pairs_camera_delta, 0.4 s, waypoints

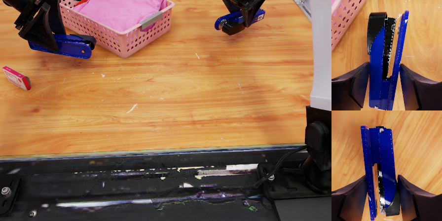R 211 -253 741, 46 41 79, 51 61 -61, 47. L -251 -167 639, 69 51 51, -5 74 -67, 47. Camera 437, 0 -68 -74

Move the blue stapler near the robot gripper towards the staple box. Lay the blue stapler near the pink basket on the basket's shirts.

R: position x=-7 y=-8 z=-30 rotation rx=-2.2 ry=-0.2 rz=-15.2 grip=-11 | L: position x=+1 y=-45 z=-80 rotation rx=-1.1 ry=-2.7 rz=-5.3 grip=-11
